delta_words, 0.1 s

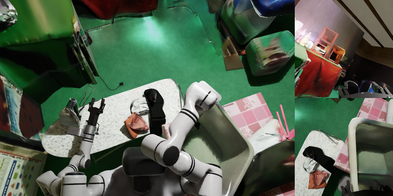R 167 996 259, 1 100 1, 71 0 -71, 64. L -277 1169 422, 20 -11 97, 85 -47 -23, 64. Camera 1397, -1 94 35, 100 1 0

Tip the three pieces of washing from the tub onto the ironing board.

done
